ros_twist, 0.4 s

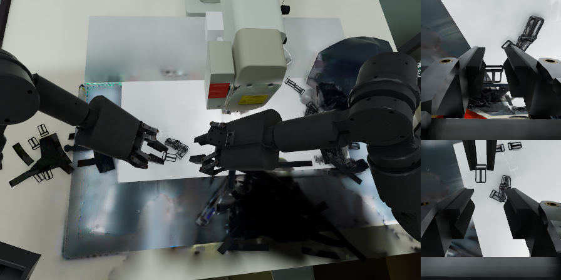R 431 23 142, 15 52 -84, 96 -28 -1, 32. L 444 118 73, -15 -50 -85, 96 -29 0, 19. Camera 308 54 640, 28 -11 -95, -8 -99 9

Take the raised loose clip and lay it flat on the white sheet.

right_twist: {linear: {x: 0.001, y: -0.199, z: 0.127}, angular: {x: 0.00, y: -0.02, z: 0.01}}
right_gripper: {position: 0.033}
left_twist: {linear: {x: 0.000, y: 0.000, z: 0.000}, angular: {x: 0.00, y: 0.00, z: 0.00}}
left_gripper: {position: 0.015}
